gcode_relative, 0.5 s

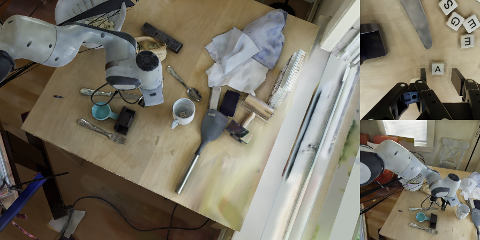R 677 -115 26, -1 1 -100, 81 58 0, 42. Camera 572 -611 1395, 12 26 -96, 92 -39 1

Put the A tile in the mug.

G91 G1 X-0.8 Y3.0 Z-10.8 A0.0 B0.0 C0.8 S41.8
